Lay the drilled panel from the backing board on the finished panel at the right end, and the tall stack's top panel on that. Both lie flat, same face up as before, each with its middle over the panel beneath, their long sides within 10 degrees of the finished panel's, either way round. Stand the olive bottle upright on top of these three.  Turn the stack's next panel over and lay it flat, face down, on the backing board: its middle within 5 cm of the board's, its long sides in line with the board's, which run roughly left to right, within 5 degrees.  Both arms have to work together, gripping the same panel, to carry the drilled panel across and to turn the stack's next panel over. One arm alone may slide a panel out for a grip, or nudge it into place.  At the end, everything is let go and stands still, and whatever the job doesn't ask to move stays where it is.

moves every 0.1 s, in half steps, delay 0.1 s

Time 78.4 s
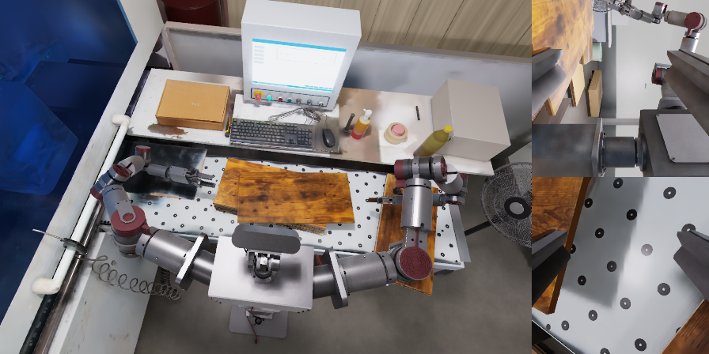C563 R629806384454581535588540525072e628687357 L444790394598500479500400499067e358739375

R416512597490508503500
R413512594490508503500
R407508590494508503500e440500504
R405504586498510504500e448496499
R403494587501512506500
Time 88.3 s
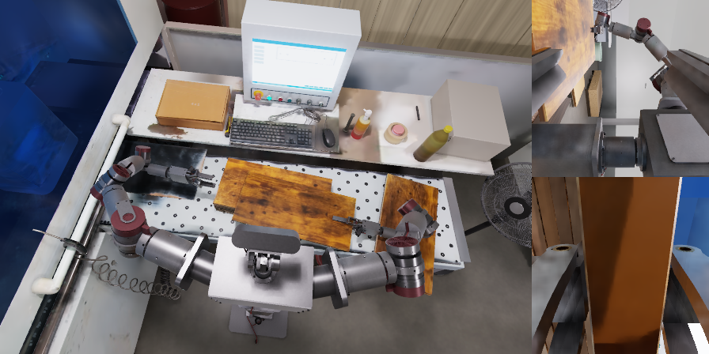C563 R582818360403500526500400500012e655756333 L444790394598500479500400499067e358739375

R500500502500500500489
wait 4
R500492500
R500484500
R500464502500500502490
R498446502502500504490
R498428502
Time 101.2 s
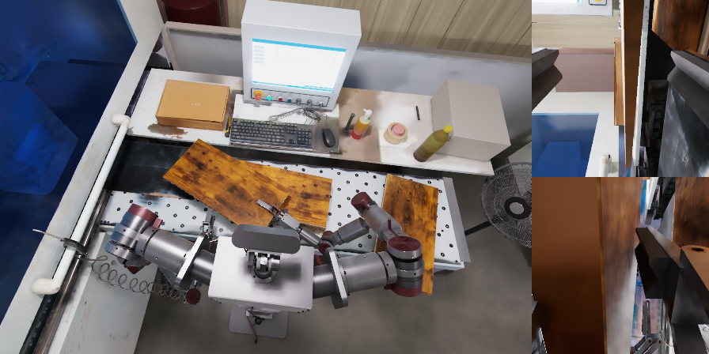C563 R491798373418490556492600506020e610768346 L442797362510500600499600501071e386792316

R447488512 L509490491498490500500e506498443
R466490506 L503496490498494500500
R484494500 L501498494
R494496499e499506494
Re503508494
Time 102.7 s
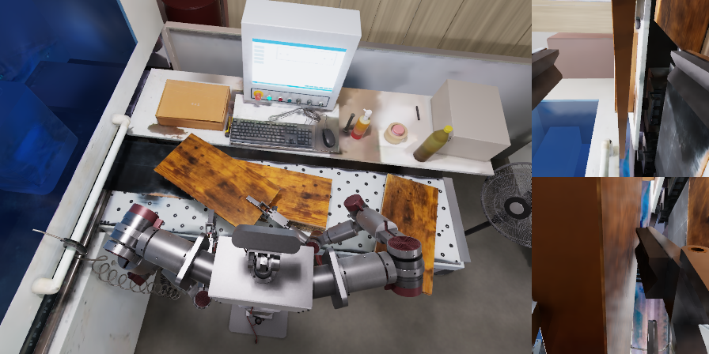C563 R481795376419489558491599506020e603770344 L444795361502500600498600500071e390792307

L501504524500500500490e476496486
L499504532500500500483e472496487
L498506534498500500489
L499502544500500500486
L499500550500500500491
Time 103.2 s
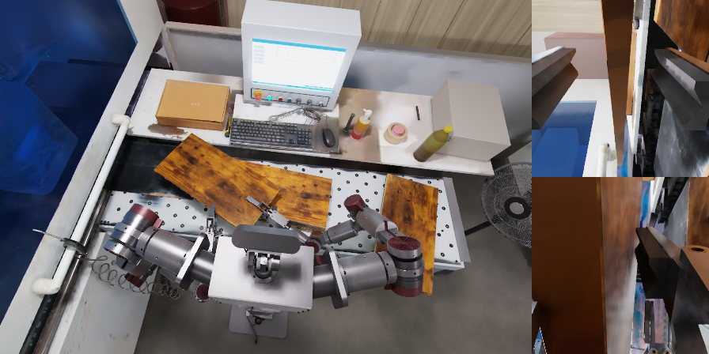C563 R481795376419489558491599506020e603770344 L444796367502501600499600499052e387792307

L500500540500500500492
L501500528
L501500514500500500460e494500497
L500500504500500500460e495500490
L500500498500500500470
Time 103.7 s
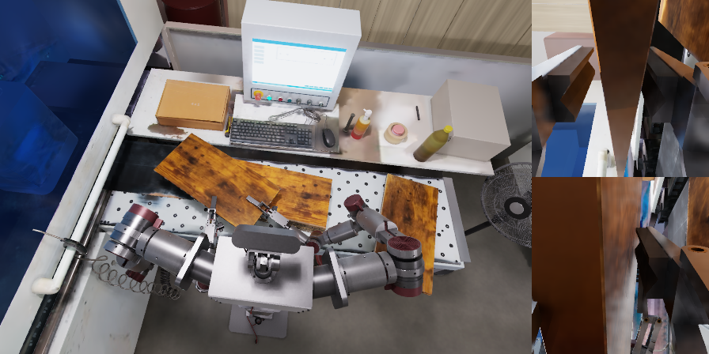C563 R481795376419489558491599506020e603770344 L444796376502501600499600499021e385792312

L500500500500500500488
L500500500500500502488
L500498500500500502488
hold
hold
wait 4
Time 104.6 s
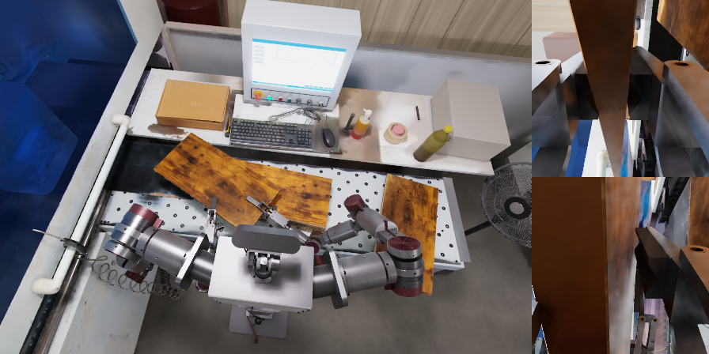C563 R481795376419489558491599506020e602770344 L444796376502501600499600499012e385792311

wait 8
R500500500500502500514
R500500500500502500508
R502500498500500500524
R504502498500500500516
R517502488500500500527
R528502479500500498517
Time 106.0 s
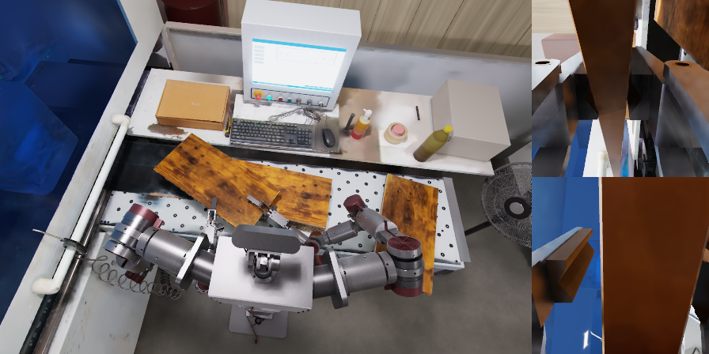C563 R481794375420488558490599507045e603771343 L444797375502502600497600498013e384792311

R556504460500500498513 L486502505500496498490
R579504443498502500505 L475504509500494498490
R590508442 L454508517498488500490
R593510446498498498500 L438512525496484502490
R603520483492484485500 L415516533496478500490
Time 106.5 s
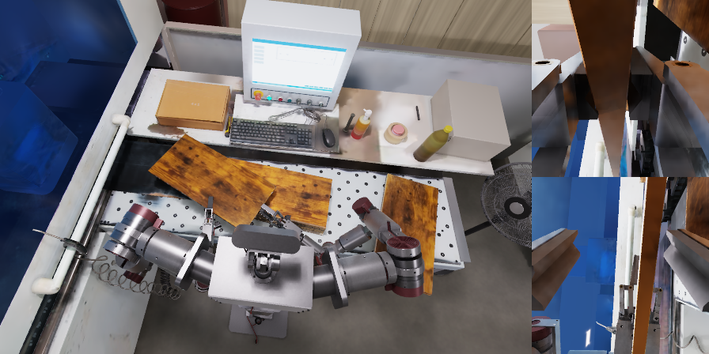C563 R498793363420488558489599506061e616769343 L438798378496503600498600496013e382791311

R611530519485472473500 L399518537496476500490e462492498
R615522562489480469500 L388518542496474500490e454488499
R609514581493490469500e598348536 L384520544494474501490
R602506590493496469505e584356513 L384524546494476501490
R601504596495500468505 L386526546496478502490
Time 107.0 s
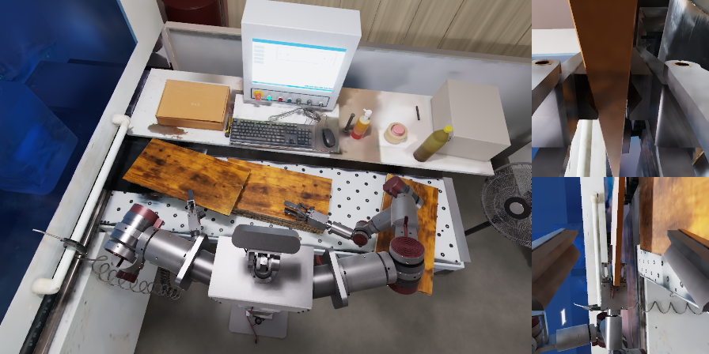C563 R524799372411513544511599493062e640741353 L411803388474508596499600491013e372789312

R599498598497504468505 L387532550496480502490
R597494596499508468500 L389534552494482503490
R594488595501510468500 L393540553492486503490
R594486595500510466500 L395544555492486505490
R596482592500512466500 L397548557492488505490
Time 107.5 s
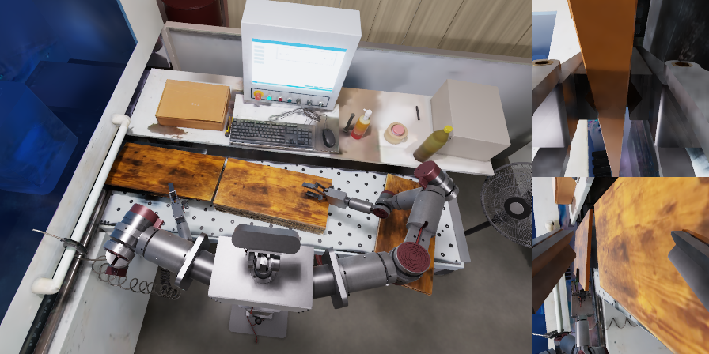C563 R549799394421540547538591486066e651709350 L383813401459513590500599485013e359784317

R598478588502514464500 L402550559492490505490
R601476582502516464505 L411548556492494505490e466472536
R603472580502516464505 L421544553494496505490e472476535
R604470572502516464505 L440536542496496504490
R606466567504516461500e479432472 L457534531
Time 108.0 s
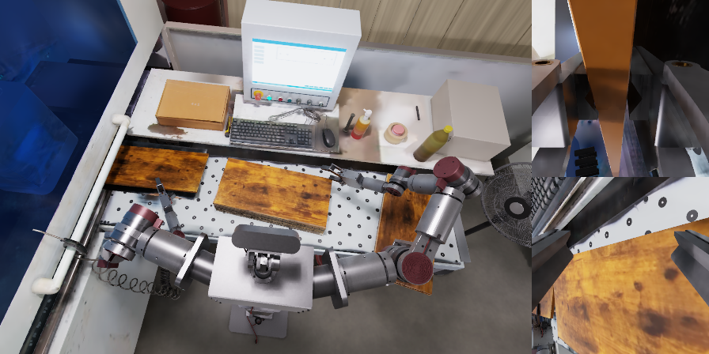C563 R576795415445563556562575477070e650686343 L361827414453518586498598478013e351778323

R609464559504516461500e479440472 L480524516
R610462553504516461500 L492514505
R611460545506516461500 L498506500498500500506
R613458540506516463500e485464475
R616456532508514463500e495472474 L496500500496500502514
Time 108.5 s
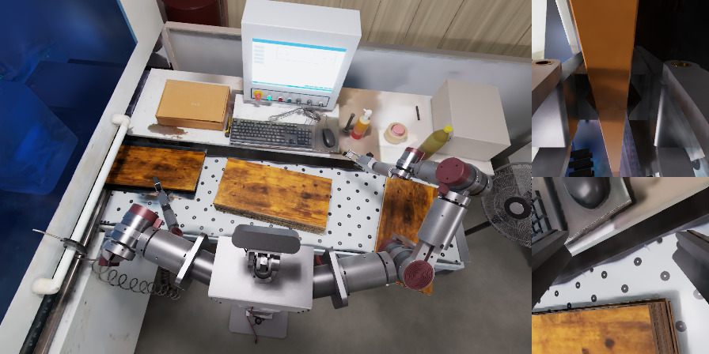C563 R606787428479574564580551467071e643671336 L357831417452518586498598479012e351778325

R619456524506516465500
R617452518508514465500 L498500500
R618452514509514467500 L498500502498500500495
R618452510509510467500e516492476 L498500502496500500500
R617452504509510469500e527498473 L498498502494500501504
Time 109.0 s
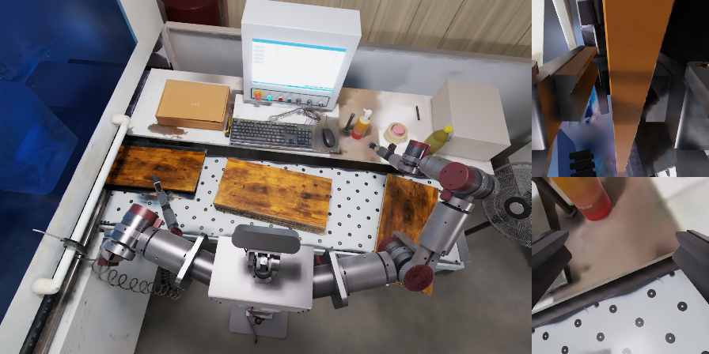C563 R637774434511570570587528458071e642665331 L357831418452519586496597477024e351777325

R618452498511510473500 L498500502492500501512
R616452496511508475500 L498500504490500501510
R616452492511506475500 L501500506488500501511
R618450490514504476500 L499500506488500501508
R617450488514502478500e567524445 L499502508486500501513
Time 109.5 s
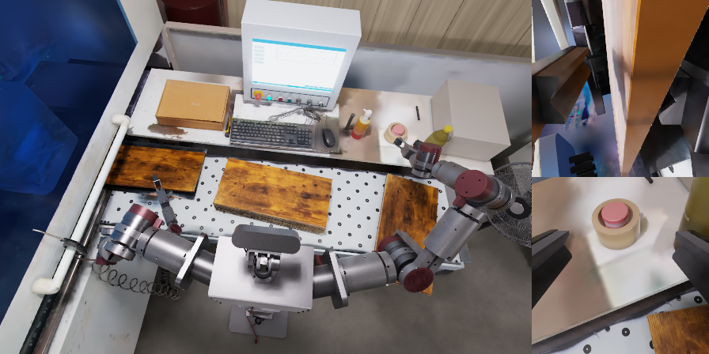C563 R664762434531559575588512454071e648664324 L356831418452524584495595470037e349775326

R617450486514500480500e572532436 L499502508484500502509
R607454487514500484500 L497502510484500500513
R599458488513498487500 L497504510484500500508
R577468488511498489500 L497506510482500502511
R559476490509498493500e538532456 L499506510482500502507
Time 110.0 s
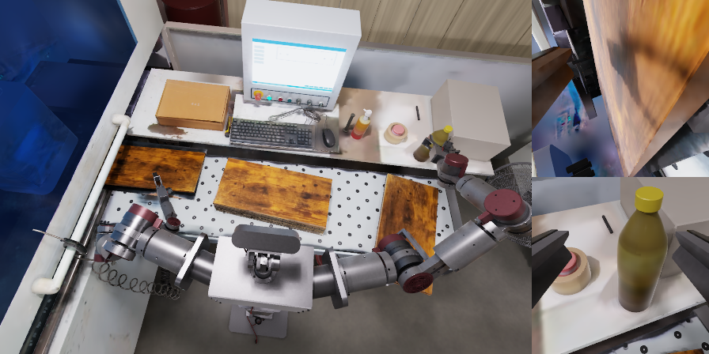C563 R695749430540542581589501455071e663670309 L356833420451537579494589455059e346773328

R536486494506498495500 L501504508484500502509
R522494496 L501502506484500502506
R508500497 L513500487492500499500
R502502500 L525498467
R500502500 L534500456
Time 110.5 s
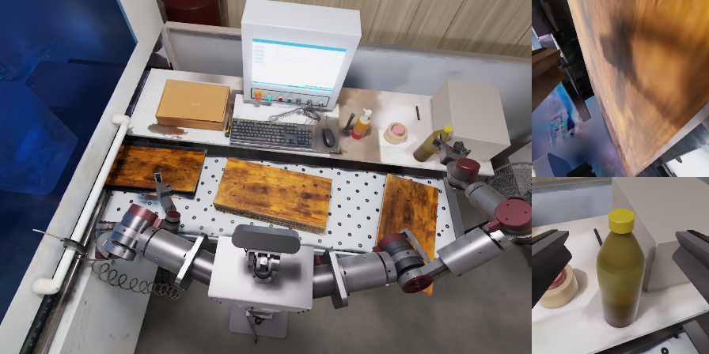C563 R701746429540537583590500456071e668674303 L356832420450544575493584446069e346772331

L535500452
L532484456505502506500
L528466461513502511500e525522493
L521462474517500512500
L515464486517500512500
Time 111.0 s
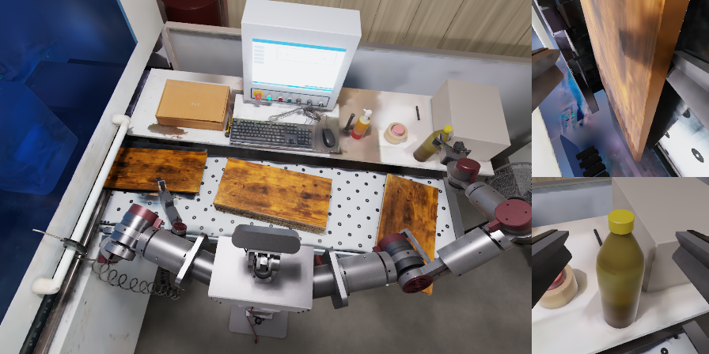C563 R701746429540537583590500456071e668674303 L363828409448536578488587452069e350776327

L509472493513502509500
L506484495507502505500
L502494498
hold
hold
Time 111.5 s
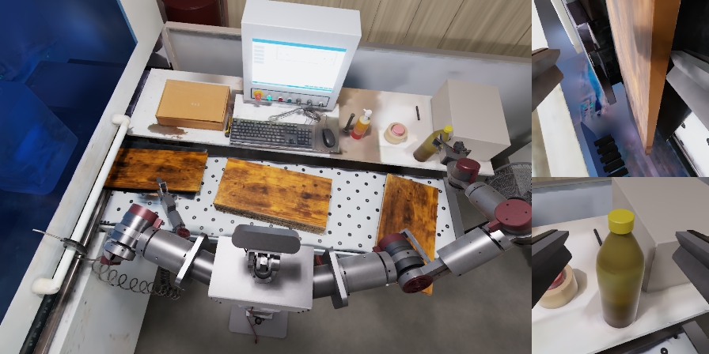C563 R701746429540537583590500456071e668674303 L365823408447526580483590460069e353778326

hold
L500512502493500495500
L496524504487500491500
L495530507485500490500
L493532507485500490500
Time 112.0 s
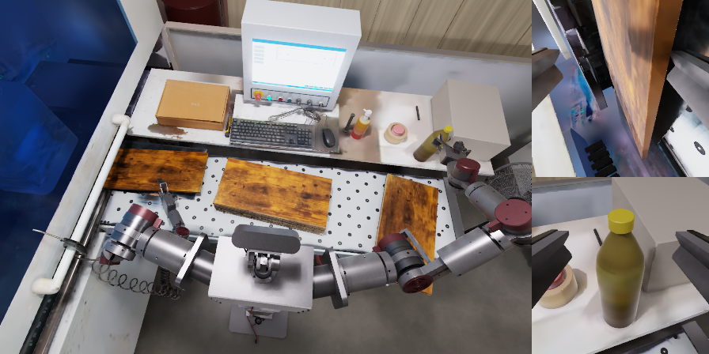C563 R701746429540538583590500456071e668674303 L365827407448534579487588454070e352778327

L490532505485500492500
L488530503485500492500
L482518500489500493500
L476506499
L477500490
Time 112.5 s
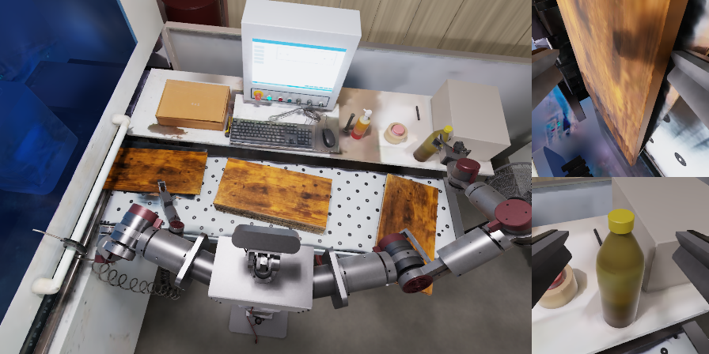C563 R701746429540538583590500456071e668674303 L362833409451546574494583444070e347774327

L482500482
L490500477
L495500474
L501502472
L505502467
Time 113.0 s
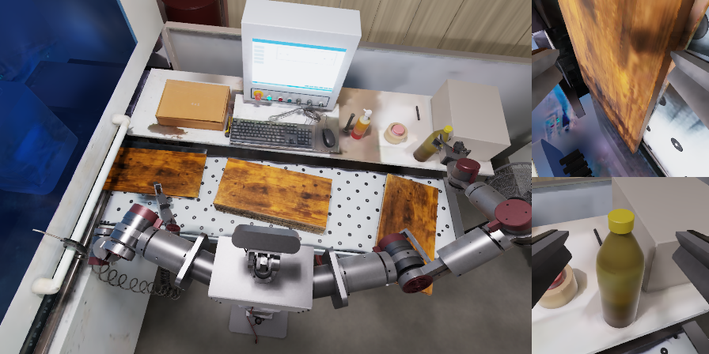C563 R701746429540538583590500456071e668674303 L359832404451545574493583445070e345772324

L515494466502500502500
L523488465507500505500
L529476469513500509500
L533466472517500510500
L528472481513500507500
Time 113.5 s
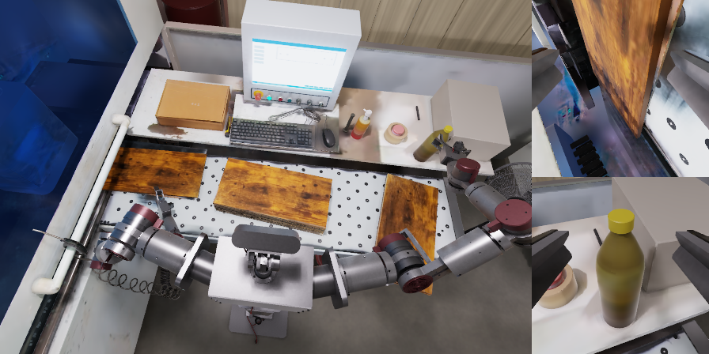C563 R701746429540538583590500456071e668674303 L363828396448537577489586451070e348776321

L521480488509500505500e521514504
L510490495
L504498500
hold
hold
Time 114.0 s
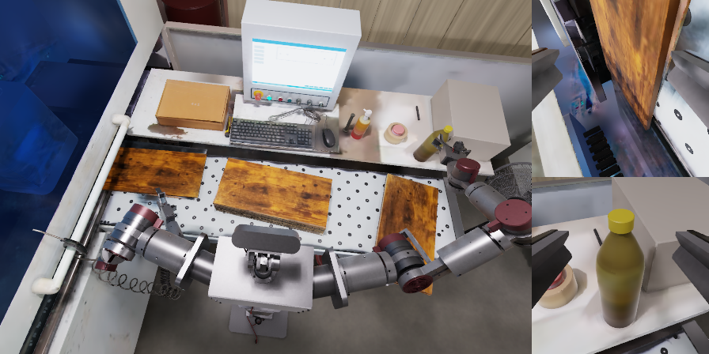C563 R701746429540538583590500456071e668675304 L366824394447531579486588456070e353779320

R505504510
R510506519
R518518536
R524524552
R530536559
R533540565
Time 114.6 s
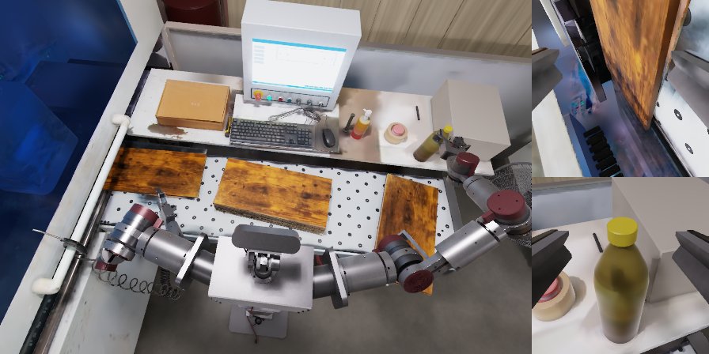C563 R706748438540537584590500456071e668678311 L366824394447531579486588456070e353779320

R532540557498500500490
R527536547498500500490
R517526532498500498489
R510518521498500498495
R505510510498500500460
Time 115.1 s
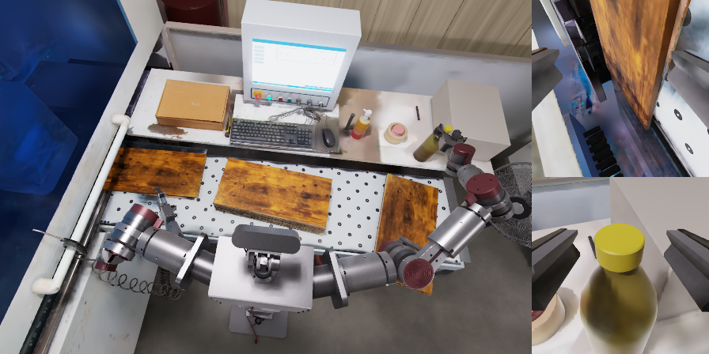C563 R712755451541537583590500456060e665684325 L366824394447531579486588456070e353779320

R500504502500500500460
R498500500500500500460e506506495
R500500500500500500467
R502500500500500502467
R502500500500500502467
